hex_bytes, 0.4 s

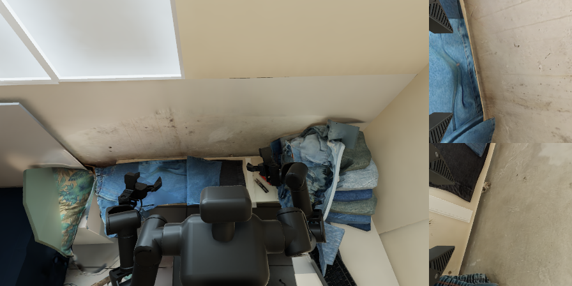R 245 1130 590, -19 75 63, 95 -3 32, 90. L -325 1109 501, 18 57 81, 98 -1 -21, 108. Camera 1251, 1 84 53, 100 -1 0

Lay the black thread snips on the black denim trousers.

6077D87BC8C050E67F647800800800800800800000
